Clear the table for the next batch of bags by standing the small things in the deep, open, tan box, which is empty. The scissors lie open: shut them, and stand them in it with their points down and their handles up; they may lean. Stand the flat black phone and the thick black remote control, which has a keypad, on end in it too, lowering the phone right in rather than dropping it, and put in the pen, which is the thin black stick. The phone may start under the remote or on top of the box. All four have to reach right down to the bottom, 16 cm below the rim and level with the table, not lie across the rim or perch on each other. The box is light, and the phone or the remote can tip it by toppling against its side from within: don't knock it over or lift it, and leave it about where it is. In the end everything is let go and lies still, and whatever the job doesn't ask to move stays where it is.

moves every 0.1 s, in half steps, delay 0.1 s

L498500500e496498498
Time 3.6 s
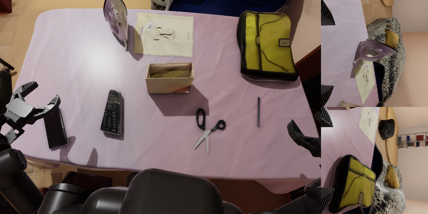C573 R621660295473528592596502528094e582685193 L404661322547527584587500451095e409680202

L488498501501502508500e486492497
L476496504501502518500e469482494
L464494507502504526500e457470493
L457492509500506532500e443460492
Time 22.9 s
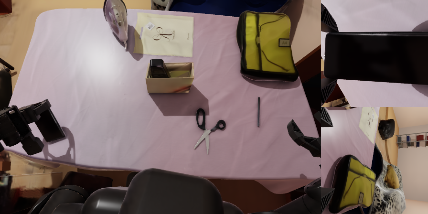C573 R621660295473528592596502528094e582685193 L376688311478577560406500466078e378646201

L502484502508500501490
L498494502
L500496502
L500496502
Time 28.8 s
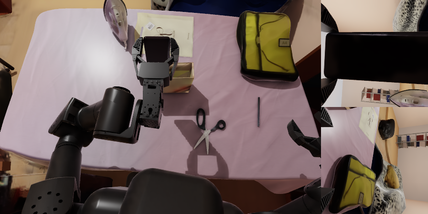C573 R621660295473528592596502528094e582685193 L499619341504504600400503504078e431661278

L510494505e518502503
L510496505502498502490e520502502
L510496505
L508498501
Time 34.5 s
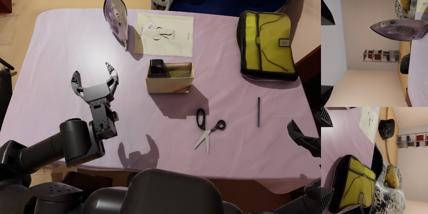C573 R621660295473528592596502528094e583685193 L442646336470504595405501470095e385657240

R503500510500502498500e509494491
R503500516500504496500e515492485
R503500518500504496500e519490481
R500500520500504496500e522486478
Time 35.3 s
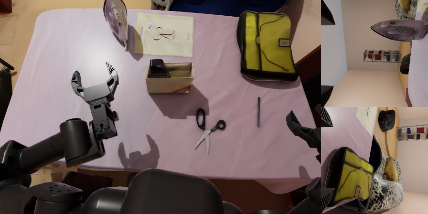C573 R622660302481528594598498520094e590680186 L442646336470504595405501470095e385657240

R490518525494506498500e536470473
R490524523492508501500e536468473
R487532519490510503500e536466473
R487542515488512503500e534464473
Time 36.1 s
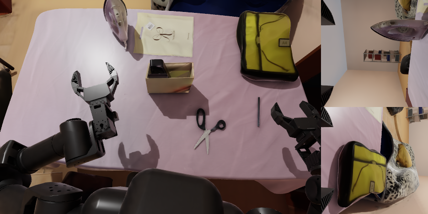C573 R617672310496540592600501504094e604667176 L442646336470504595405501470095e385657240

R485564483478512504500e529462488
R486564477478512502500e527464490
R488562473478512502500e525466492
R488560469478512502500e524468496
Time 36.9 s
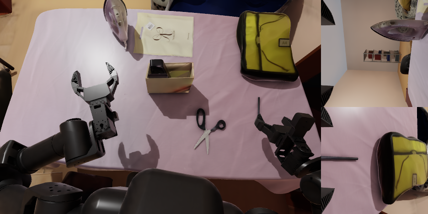C573 R613694300510565576599502486094e614654173 L442646336470504595405501470095e385657240

R496524478488504499500e508488499
R499516488494502498500e504492500
R500508494e502496498
R500504498
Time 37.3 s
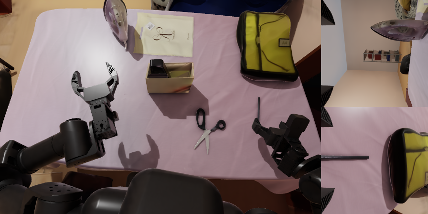C573 R612698297512569571599500483094e615652173 L442646336470504595405501470095e385657240

hold
hold
hold
R500512498500500500486
R498524498500500500486
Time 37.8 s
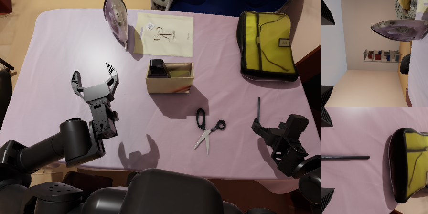C573 R613699297512569571599500483093e615652173 L442646336470504595405501470095e385657240

R496532496498500502466
R496532496498500502472
R498530496500500500481
R498532494500500500480
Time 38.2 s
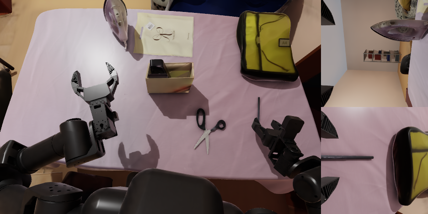C573 R612704297512569571599500483063e615653173 L442646336470504595405501470095e385657240

R498534494498500502485
R498528496498500502489
R498520498500500500495
R498518500
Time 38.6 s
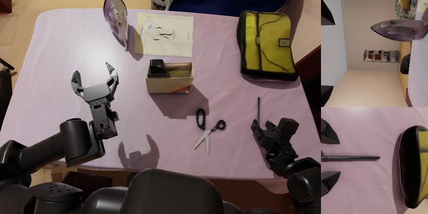C573 R612709296512569571599499484047e614653172 L442646336470504595405501470095e385657240

R498512498500500502460
R500504498498500502460
R502500500500500500463
R502500500500500500481
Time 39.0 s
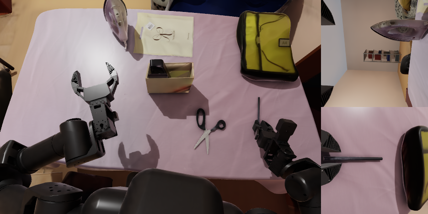C573 R612711296512569571599500484013e613654172 L442646336470504595405501470095e385657240

R500500500500500500494
R500502498500500500494
R500502500500500500494
R500494500
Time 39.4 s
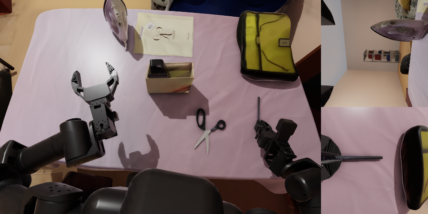C573 R612711296512569571599500484007e613654172 L442646336470504595405501470095e385657240

R500486500
R500474502
R500470502
R500468502
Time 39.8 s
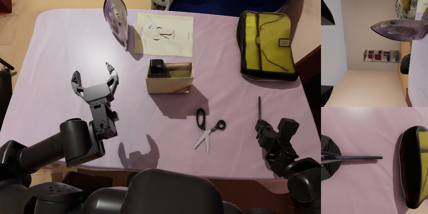C573 R612708296511570571599501484007e614653172 L442646336470504595405501470095e385657240

R500468500
R500468500
R500468502
R500476502
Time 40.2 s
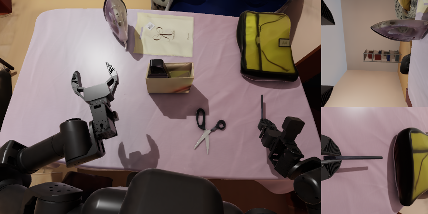C573 R612702295511570571599501484007e614652172 L442646336470504595405501470095e385657240

R500486502
R500494502
hold
hold
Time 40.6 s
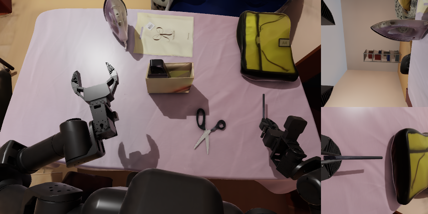C573 R612700296512570571599500484007e615651173 L442646336470504595405501470095e385657240

hold
R505488512504498498494e507496508
R521460543511492489494e524482520
R536420582522482478494e543462539
R539378613532472470494e556442556
R522344631535462461494e560426572
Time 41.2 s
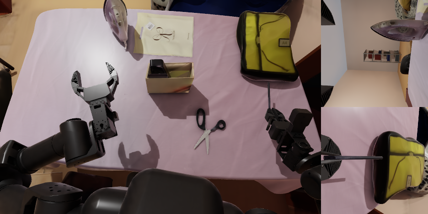C573 R616688307511560580599491493007e621646178 L442646336470504595405501470095e385657240

R490318639537452453494e558412584
R452308630536444449494e549404589
R418318610532438447494e535400586
R400346584524440448494e522406581
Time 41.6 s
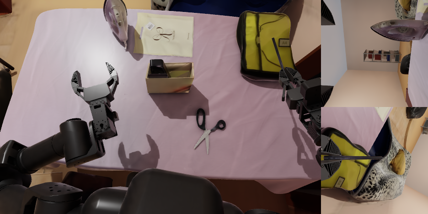C573 R610652334493536593587456523007e631628194 L442646336470504595405501470095e385657240

R400380556516448453494e509418570
R414416535511460463494e502436552
R445456518506476477494e498464532
R483490507501490490494e499486512
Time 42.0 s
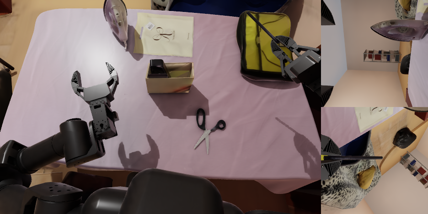C573 R590629345471530591558430542007e634613207 L442646336470504595405501470095e385657240

R500500502
hold
hold
hold
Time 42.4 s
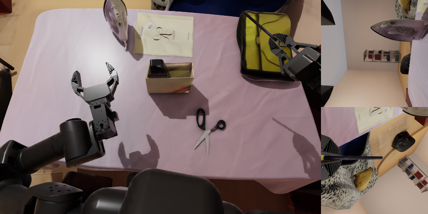C573 R589628345469531590555428543007e634611209 L442646336470504595405501470095e385657240

hold
R494498502502498498494e500496504
R471486508503488486494e497484518
R439472515506474471494e495464536
R407464517509462459494e490450555
R385472515508454447494e481438570
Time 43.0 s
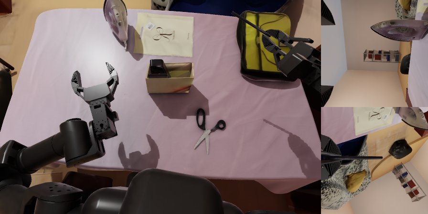C573 R580625347462534586537420547007e632606214 L442646336470504595405501470095e385657240

R364484508507448435494e470430582
R358502501506442425494e459428589
R359522491506440419494e445430594
R375536487506444415494e433434593
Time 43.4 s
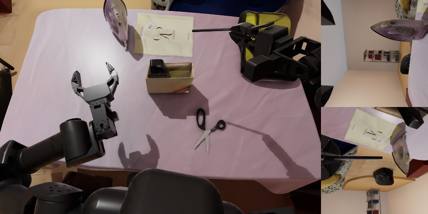C573 R552624347452552571474415546007e625592230 L442646336470504595405501470095e385657240

R393546486508446413494e425440590
R413544490510452415494e418450584
R433540495510460421494e417460574
R446530500513466431494e422470562
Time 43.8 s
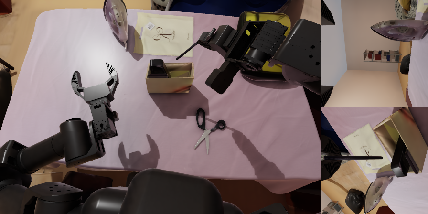C573 R532633345470575559416450521007e610581248 L442646336470504595405501470095e385657240

R460520505512472443494e432478549
R470512506509480457494e447486536
R482504505506490475494e467494521
R492502503501496492494e489500509
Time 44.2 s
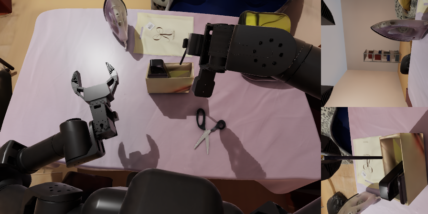C573 R525637345489578561401485502007e598576257 L442646336470504595405501470095e385657240

hold
hold
hold
hold
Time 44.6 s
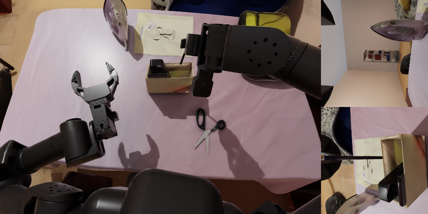C573 R524637346490578562401487501007e597576258 L442646336470504595405501470095e385657240

R500512494
R499524490
R499532488
R499522492
R500522496
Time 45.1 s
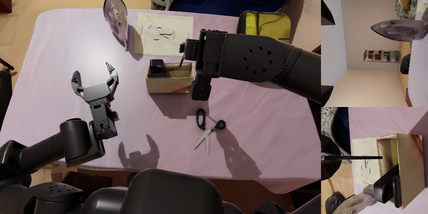C573 R524641344490578562401487500007e598577258 L442646336470504595405501470095e385657240

R500526498
R502534496
R502532498
R502532498
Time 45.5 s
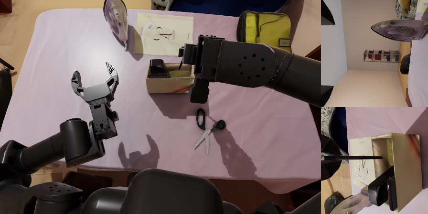C573 R524645344490578562401487500007e598579259 L442646336470504595405501470095e385657240

R500532498
R500522498
R500522498
R500526498
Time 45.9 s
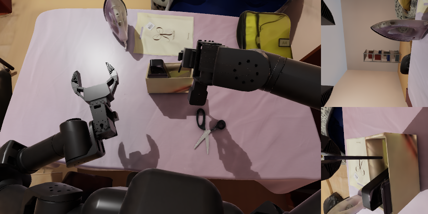C573 R524650344490578562401487501007e598581260 L442646336470504595405501470095e385657240

R500534496
R498534498
R498534498
R498534496
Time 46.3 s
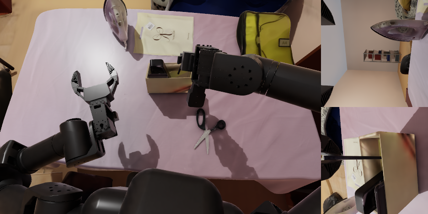C573 R524656344490578562401487501007e598583262 L442646336470504595405501470095e385657240

R498534496
R498524496
R500524498
R498528498
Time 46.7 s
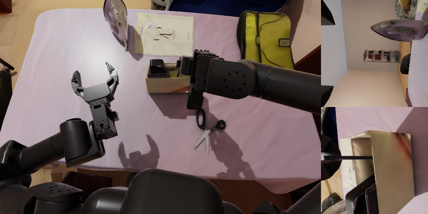C573 R523661344490578562401487501007e598586263 L442646336470504595405501470095e385657240

R498534496
R498534496
R500534498
R498534496
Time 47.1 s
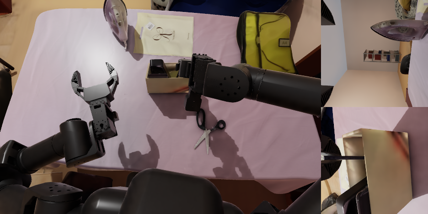C573 R523667344490578562401487501007e597588265 L442646336470504595405501470095e385657240

R498534496
R498524496
R500524496
R498526498
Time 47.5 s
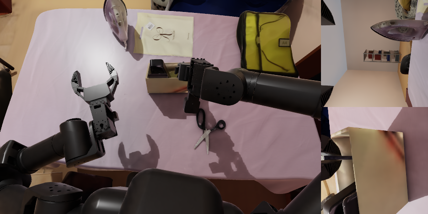C573 R523672344490578562401487501007e597591266 L442646336470504595405501470095e385657240

R500534496
R500534498
R500522498
R500516498
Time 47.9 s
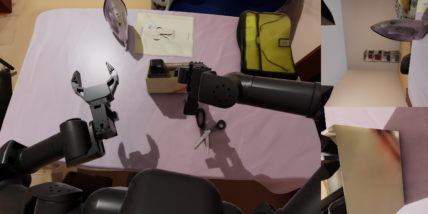C573 R522678344490578561401487500007e596593267 L442646336470504595405501470095e385657240

R500514500
R500512500500500500514
R500504500502500500511
R500500500502500500509
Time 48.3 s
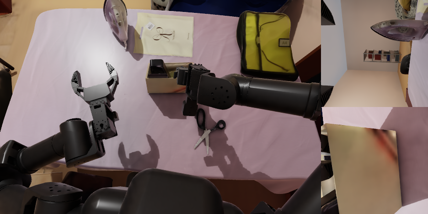C573 R522680344490578562401487500011e596594268 L442646336470504595405501470095e385657240

R502504496
R502504498
hold
hold
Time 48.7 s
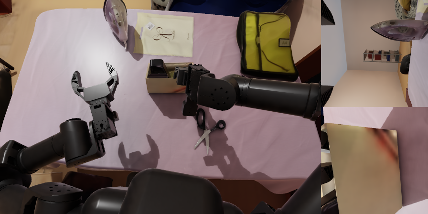C573 R522680344490578562401487500016e596594268 L442646336470504595405501470095e385657240

R502490494
R503480488
R503470486
R501470486
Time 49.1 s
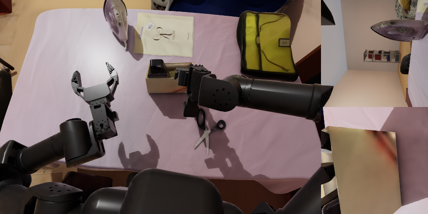C573 R523678342490578562401487500016e597593267 L442646336470504595405501470095e385657240

R499470488
R499470486
R501468486
R501470486
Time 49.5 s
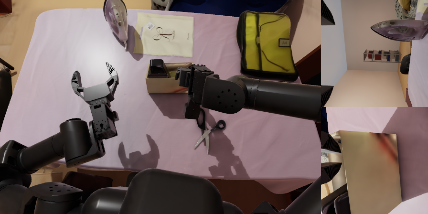C573 R523673339490578562401487500016e599591264 L442646336470504595405501470095e385657240

R500480494
R498492498
hold
hold
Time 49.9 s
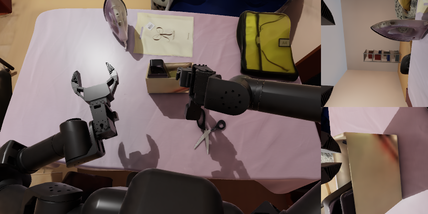C573 R523670338490578562401487500016e600589263 L442646336470504595405501470095e385657240

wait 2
R504494494500500500524
R507492487500500500524
R507492485500500500519
R507492487500500500507
